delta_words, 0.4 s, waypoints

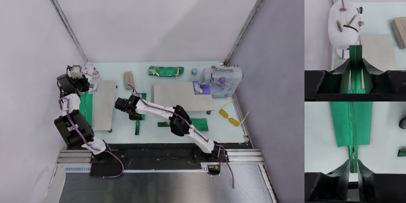R -116 890 408, 4 93 38, 100 -2 -5, 16. L -444 770 600, 1 45 89, 100 -2 0, 25. Camera 958, -2 86 51, 100 2 0

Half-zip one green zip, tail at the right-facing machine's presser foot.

R left 4 down 31 near 7 tipnear 1 L left 3 down 57 away 26 tipaway 9 ccw 2 tipleft 1 close 12
